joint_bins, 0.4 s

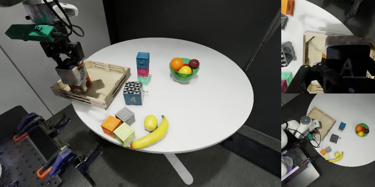R joints 7 -10 5 -155 1 145 -12, 397 85 192, 1 1 -100, -40 92 0, 77. Camera 207 -415 478, 56 46 -69, 61 -79 -3

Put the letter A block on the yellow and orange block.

137 146 138 152 122 122 139 107
